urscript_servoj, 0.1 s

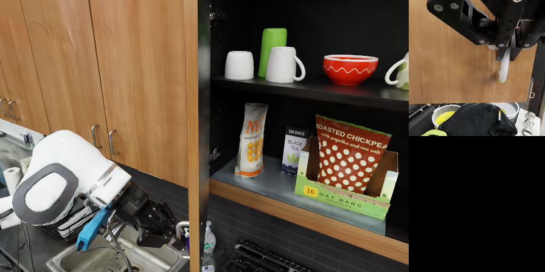R joints -33 -74 20 -159 -15 124 45, 297 -154 600, 34 -67 -66, -88 -47 2, 11. Camera -44 -469 1034, 75 55 -37, 59 -81 0
servoj([-0.5714, -1.2892, 0.3459, -2.7740, -0.2586, 2.1643, 0.7817])
rq_move(224)

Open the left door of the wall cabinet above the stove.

servoj([-0.5398, -1.3767, 0.4748, -2.7535, -0.1943, 2.0220, 0.8913])
rq_move(255)
